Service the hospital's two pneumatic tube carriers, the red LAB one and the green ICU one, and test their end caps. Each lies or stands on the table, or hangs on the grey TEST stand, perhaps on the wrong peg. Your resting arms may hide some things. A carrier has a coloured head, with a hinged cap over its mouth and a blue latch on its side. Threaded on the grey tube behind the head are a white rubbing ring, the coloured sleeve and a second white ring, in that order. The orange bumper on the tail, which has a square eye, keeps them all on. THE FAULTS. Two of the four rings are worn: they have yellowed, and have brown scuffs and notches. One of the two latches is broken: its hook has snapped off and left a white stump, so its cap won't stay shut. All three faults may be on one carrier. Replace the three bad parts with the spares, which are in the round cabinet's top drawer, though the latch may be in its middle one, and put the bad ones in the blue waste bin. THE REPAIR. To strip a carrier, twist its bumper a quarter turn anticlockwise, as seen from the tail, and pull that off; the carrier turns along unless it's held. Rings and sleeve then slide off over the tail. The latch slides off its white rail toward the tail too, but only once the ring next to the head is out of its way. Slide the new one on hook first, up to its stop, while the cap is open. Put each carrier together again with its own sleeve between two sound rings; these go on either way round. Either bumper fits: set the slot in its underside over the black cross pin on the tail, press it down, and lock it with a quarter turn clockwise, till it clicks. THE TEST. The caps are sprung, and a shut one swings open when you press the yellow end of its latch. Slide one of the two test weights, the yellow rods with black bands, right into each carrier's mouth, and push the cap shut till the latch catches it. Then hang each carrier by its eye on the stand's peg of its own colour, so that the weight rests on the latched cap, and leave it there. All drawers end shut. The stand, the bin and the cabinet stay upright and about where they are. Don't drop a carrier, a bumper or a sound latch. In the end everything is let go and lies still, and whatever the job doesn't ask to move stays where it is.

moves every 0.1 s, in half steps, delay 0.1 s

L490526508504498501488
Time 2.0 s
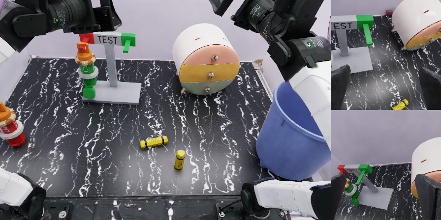C547 R541560400473493596587540527088 L464574395534524591593477471088

L481554518507494504488
L476560520510494503492
L471544523518492501500
L472524526525494499500
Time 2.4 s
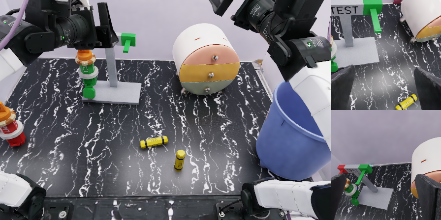C547 R541560400473493596587540527088 L461590397530530590595480475076

L470526527529494500500
L477504523525496499500
L481508524527496499500
L481512524527496499500
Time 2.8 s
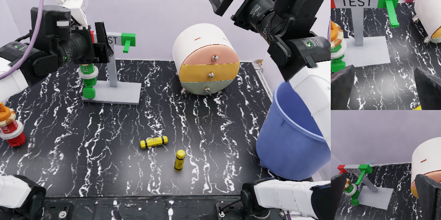C547 R541560400473493596587540527088 L457599400526526593596483478076

L474534526527494501500
L478514521523494500500
L479510525525494499500
L479508525529494500500
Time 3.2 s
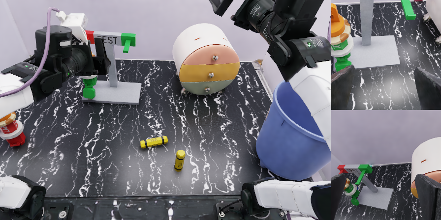C547 R541560400473493596587540527088 L454610402523524594597486480076

L471532529529492502500
L477516523524494502500
L478510527524494502500
L477514531526494503500
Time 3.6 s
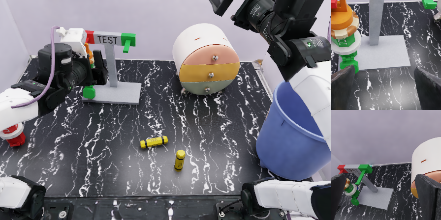C547 R541560400473493596587540527088 L450619404520519596598489482076

L472542534524492504500
L476534527519494505500
L478526529522494504500
L476516533526492503500
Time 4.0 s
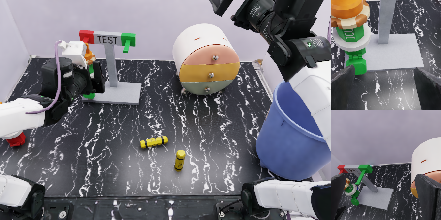C547 R541560400473493596587540527088 L446631407516517597599492486076

L470532535528490505500
L478524527522492504500
L476520527524492504500
L475510530528492504500
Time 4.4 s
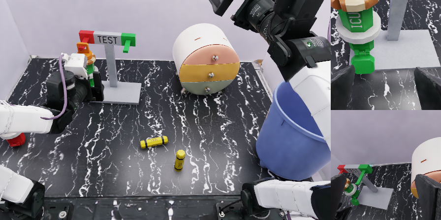C547 R541560400473493596587540527088 L443641411512514598599495488076

L468522533528490505500
L472518526521490506500
L478502521524492504500
L482484522529494502500
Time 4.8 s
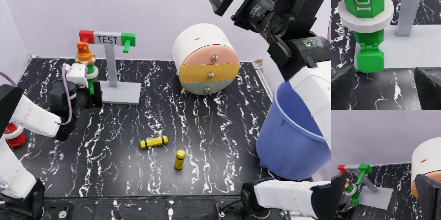C547 R541560400473493596587540527088 L440651414509512599600499491076

L480492519524492502500
L479502515518492503500
L484494512518494503500
L485482510518494503500
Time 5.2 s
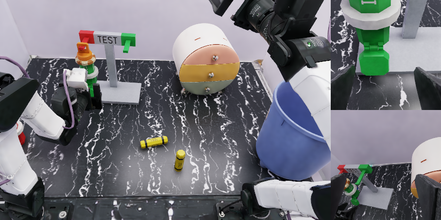C547 R541560400473493596587540527088 L438655416507507600600500493076

L485484508516494502500
L486488506514494502500
L486494506512494501500
L484502506510494503500
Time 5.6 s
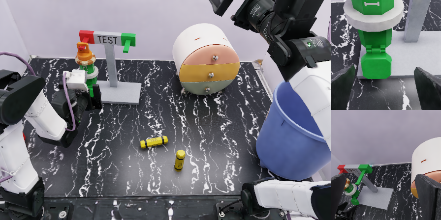C547 R541560400473493596587540527088 L437655417506503600600501494076

L484500506510494503500
L486492506510496503500
L488486505510496503500
L491482504508496502500
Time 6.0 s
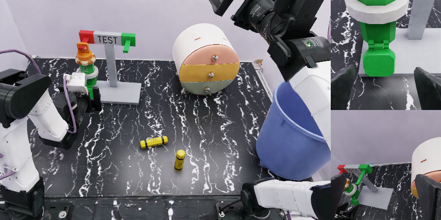C547 R541560400473493596587540527088 L436657417505503600600501495076

L493484502508498502500
L493488502506498502500
L493486502506498502500
L495490503
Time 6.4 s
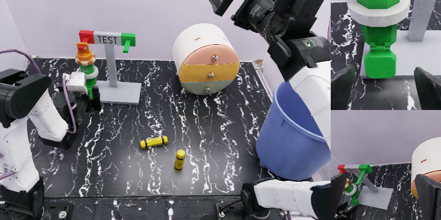C547 R541560400473493596587540527088 L436656417504501600600502496076

L496492501
L498494501
hold
hold
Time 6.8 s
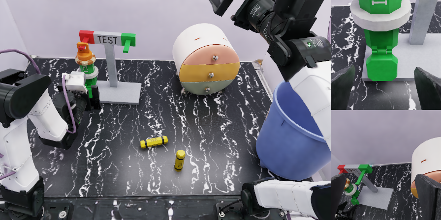C547 R541560400473493596587540527088 L436655417504500600600502496076

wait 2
L497494520502500499500
L496486538505500497500
L498486539
L504486547
L511492544
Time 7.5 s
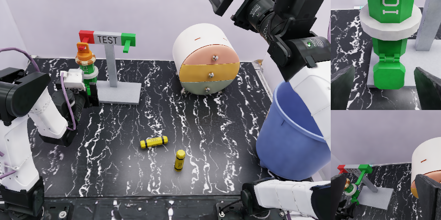C547 R541560400473493596587540527088 L433654421501497600600502499076

L512498539
L512502539498506499500
L513506535496506499500
L513506537496506501500
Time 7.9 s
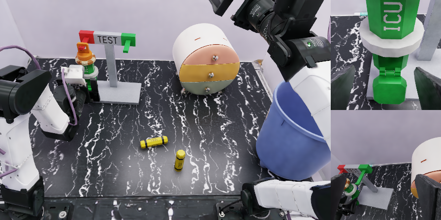C547 R541560400473493596587540527088 L433653426501496600600501499076

L514504533496506499500
L512504530496506499500
L513506528496506499500
L512506530496506499500
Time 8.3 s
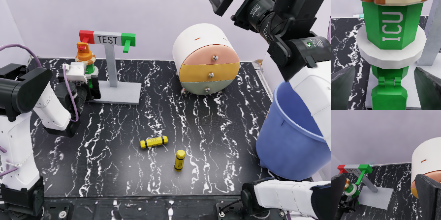C547 R541560400473493596587540527088 L433653429501496600600501499076

L512504530498506499500
L512504524498506499500
L512504518498506499500
L513504514496506499500
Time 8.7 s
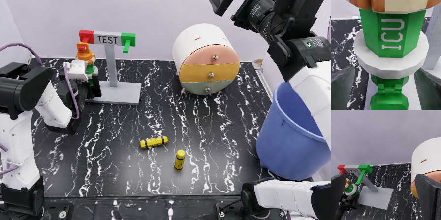C547 R541560400473493596587540527088 L433653431501496600600502499076

L513502512498506499500
L511502513
L509500511
L507504506
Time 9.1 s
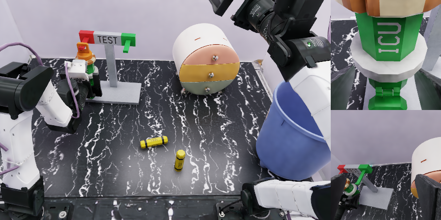C547 R541560400473493596587540527088 L434653432503496600600502497076

L504504501
hold
hold
hold
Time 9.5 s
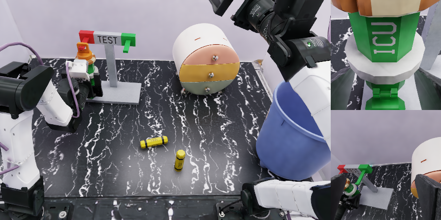C547 R541560400473493596587540527088 L435654432504497600600502496076

hold
L500498500500498500465
L500498500500498500465
L500498500500498500475
hold
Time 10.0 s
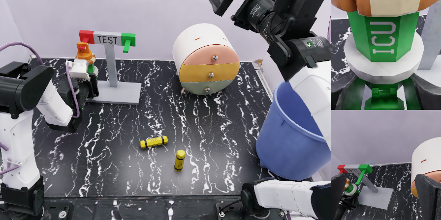C547 R541560400473493596587540527088 L435654432504497600600502496046

hold
hold
L498498501500500500506
hold
hold
hold
L500498500500500500490
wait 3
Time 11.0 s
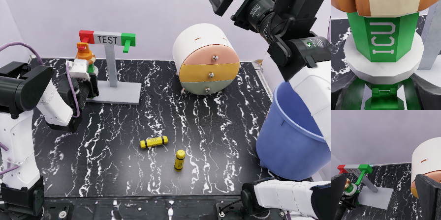C547 R541560400473493596587540527088 L435654433504498600600502496046

hold
L502494501
L500488500
L500484500
L499480498
L501476498
L501472498
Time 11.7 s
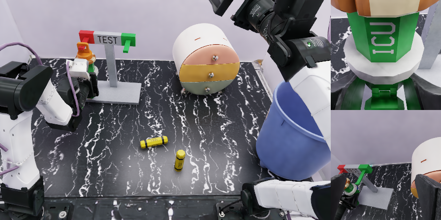C547 R541560400473493596587540527088 L435654432504499600600502496046

L500472500
L500472500507500498490
L499472502507500498490
L499472502507500498490
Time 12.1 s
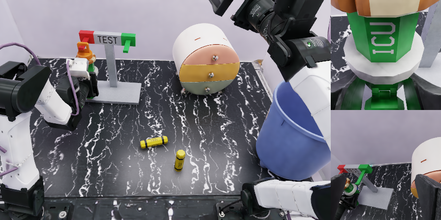C547 R541560400473493596587540527088 L435654432504501600600502496046

L499472502507500498490
L501472502507500498490
L501472502509500498490
L501474502509500498490
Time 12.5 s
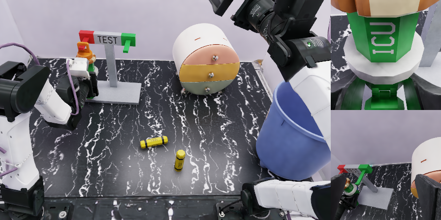C547 R541560400473493596587540527088 L435654432504502600600503496046

L501474502509500498490
L499474504509500498490
L499476502509500498490
L499480502509500498490
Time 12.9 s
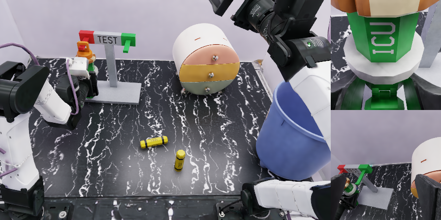C547 R541560400473493596587540527088 L435652432504501600600502496046

L501484502507500498490
L501486502507500498490
L501490502
L499492502
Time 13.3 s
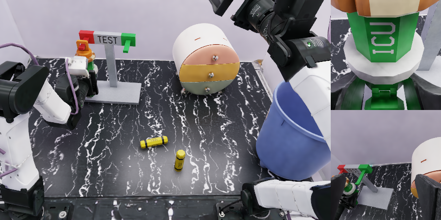C547 R541560400473493596587540527088 L435651432504499600600502496046

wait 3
L501502498
L502502494
L500502492
L499502487
L498504485
L497504481
L497504482
L497504482
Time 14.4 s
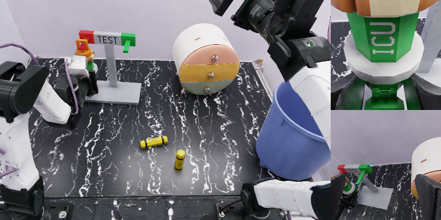C547 R541560400473493596587540527088 L435650432504498600600501496046

L496504484
L496504484
L496504484
L497504487
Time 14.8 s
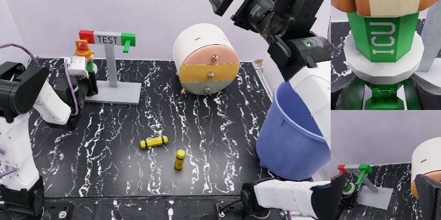C547 R541560400473493596587540527088 L435650431504497600600501496046

L498504491
L499504496
L501504498
L501504498
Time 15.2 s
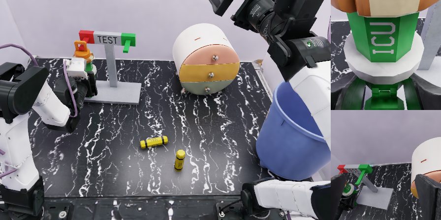C547 R541560400473493596587540527088 L434650430503497600600501497046

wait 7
L502504501
L502506501
L502506501
L502506501
L500506500
L500506500
L500506500
L500506500
L502506501
L500506500
L502506501
L500506500
L500504500
L500504500
L500506500
R500500500500500500460 L500504492
R500500500500500500460 L499504481
R500500500500500500460 L499504473
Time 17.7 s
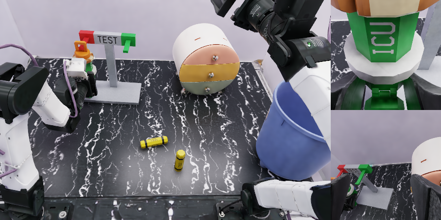C547 R541560400473493596587540527049 L434651429503498600600501497046

R500500500500500500486 L500498469
R500500500500500500491 L500490471
L498490470
L498488470
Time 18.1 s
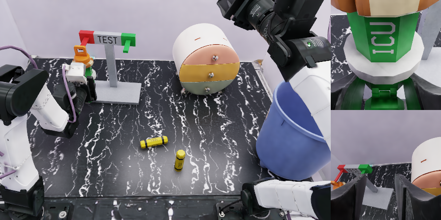C547 R541560400473493596587540527036 L434653424504499600600502496046

L498484470
R480528497484494498500 L519482476502510507490
R460558495471488494500 L538482481503520513490
R437592487453484489500 L576490481499542527490
